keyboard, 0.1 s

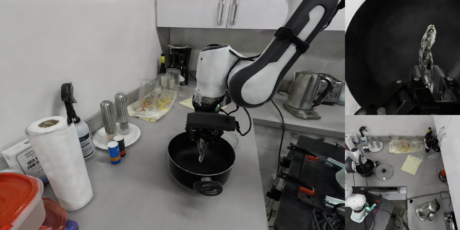R 114 387 477, 0 100 1, -99 0 16, 21. Camera 501, 1 47 88, 100 -2 0

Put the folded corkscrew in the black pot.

> d1 f15 x21
